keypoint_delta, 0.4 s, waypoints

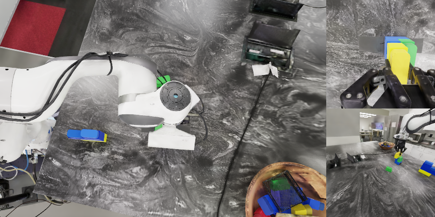R 18 836 146, -2 100 0, -100 -2 9, 31. Camera 961, 0 97 23, 100 0 0

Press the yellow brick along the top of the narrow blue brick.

R497522500485500502521502498
